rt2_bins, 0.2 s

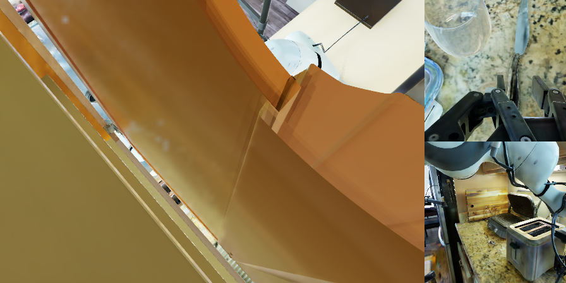R 555 -210 311, -54 4 -84, 14 99 -4, 37. Camera 705 218 1484, -25 -25 -93, -72 70 0

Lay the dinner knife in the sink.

0 129 128 118 128 128 128 148
